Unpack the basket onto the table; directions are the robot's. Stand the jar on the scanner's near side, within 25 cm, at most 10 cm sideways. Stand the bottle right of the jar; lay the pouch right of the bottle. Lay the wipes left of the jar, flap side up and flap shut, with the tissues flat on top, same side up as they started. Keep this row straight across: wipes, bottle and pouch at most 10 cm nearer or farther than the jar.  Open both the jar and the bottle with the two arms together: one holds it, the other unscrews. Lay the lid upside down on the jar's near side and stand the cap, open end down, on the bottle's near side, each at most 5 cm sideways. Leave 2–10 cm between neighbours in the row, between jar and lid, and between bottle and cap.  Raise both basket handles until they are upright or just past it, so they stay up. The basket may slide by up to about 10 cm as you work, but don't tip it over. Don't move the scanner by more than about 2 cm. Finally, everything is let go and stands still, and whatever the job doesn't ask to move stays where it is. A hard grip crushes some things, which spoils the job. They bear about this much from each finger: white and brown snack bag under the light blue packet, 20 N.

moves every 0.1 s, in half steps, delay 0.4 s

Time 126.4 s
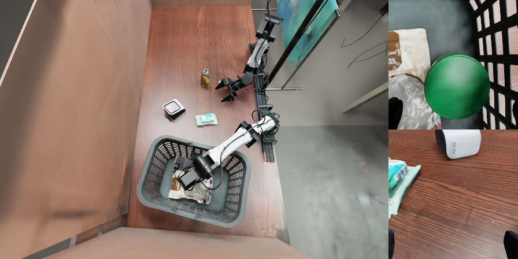C570 R532753397411536471469498595091 L489735287471593523534487593087

L496530510504504498500
L498528510504504498500
L498530508504504496500
L500532508504502494500
L500530508
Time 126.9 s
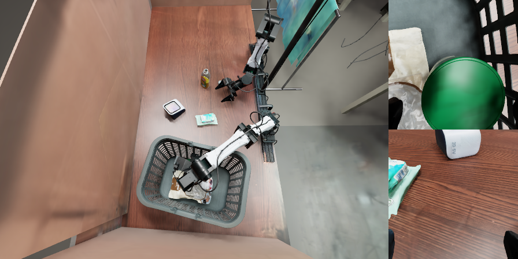C570 R532753397411536471469498595091 L489739287472593525538487591087

L498518506
L500512506
L500508504
L500508506
L500506504
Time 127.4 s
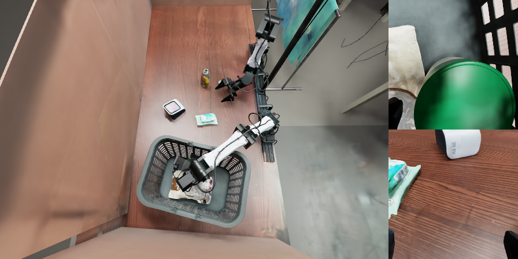C570 R532753397411536471469498595091 L489744287474593526539485591087

L500508504
L500506504
L500504504
hold
L500496500
L500494500
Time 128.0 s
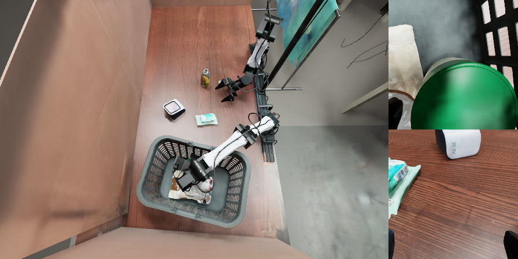C570 R532753397411536471469498595091 L489745288475593526539485591087

L500494500
L500494500
L500496500
L500496500
L500494500
L500496500
L500496500
L500496500
L500496500
L500496500
L500496500
L500496500
L500496500
L500496500
L500496500498500500495
L500496500498500500495
L498496500498500500490
L498492498498500502490
L498492496498500502490
L498492496498500502490
